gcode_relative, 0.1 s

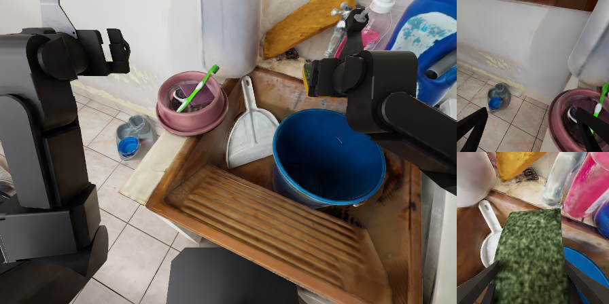R 577 -193 427, 71 -1 -71, -1 -100 0, 66. L 583 272 500, 88 0 -48, 0 -100 -1, 100. Base. Camera 216 24 742, 49 0 -87, 0 -100 0

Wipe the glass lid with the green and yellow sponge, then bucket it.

T1 G91 G1 X-5.0 Y-1.4 Z-0.9 A0.0 B0.2 C0.4 S38.5
T2 G91 G1 X0.0 Y0.0 Z0.0 A0.0 B0.0 C0.0 S99.4
